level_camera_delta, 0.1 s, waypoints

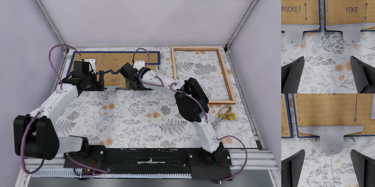R -26 792 490, 4 82 57, 100 -3 -3, 87. L -266 738 464, 2 78 63, 100 0 -4, 86. Camera 855, -2 87 49, 100 2 0

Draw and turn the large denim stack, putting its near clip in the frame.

R505536506501501501500 L500500500499500499500
